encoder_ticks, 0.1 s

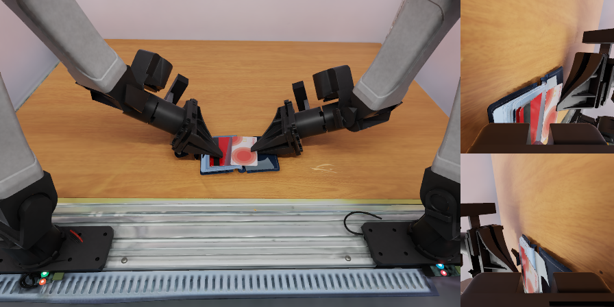R joints 23 110 27 40 -53 56, 209 -45 22, 10 91 -40, -7 -40 -92, 4. L joints -28 102 33 16 48 -47, 191 38 29, 1 -84 -54, 4 -54 84, 0. Camera -196 31 425, 70 -3 -71, -3 -100 2
2310,3297,2360,2508,1444,2680,4,1730,3204,2425,2226,2592,1509,0

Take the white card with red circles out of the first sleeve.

2310,3297,2360,2508,1444,2680,0,1731,3205,2412,2226,2577,1517,0
